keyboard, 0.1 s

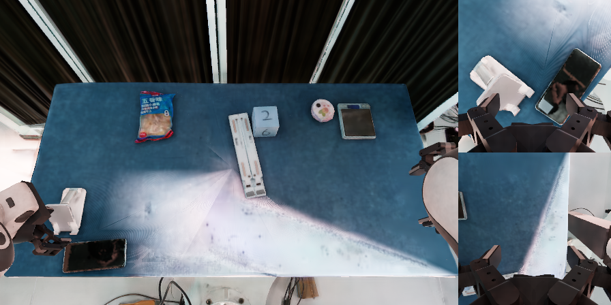R 359 552 140, 0 100 0, -4 0 -100, 85. L -407 753 114, 19 98 12, 63 -3 -78, 85. Camera 870, 1 93 38, 100 -1 0

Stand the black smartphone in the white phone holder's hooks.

L> d2 f1 s7 i1 e4 l2
